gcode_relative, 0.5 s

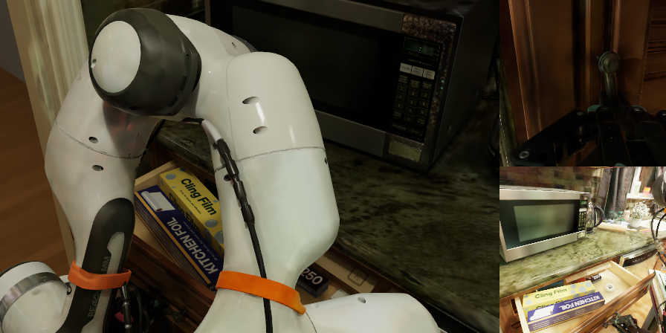R 336 254 -128, 73 -55 -41, -32 25 -91, 12. Camera -357 15 671, 81 10 -57, 12 -99 0

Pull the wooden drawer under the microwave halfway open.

G91 G1 X0.0 Y0.0 Z0.0 A0.0 B0.0 C0.0 S0.1
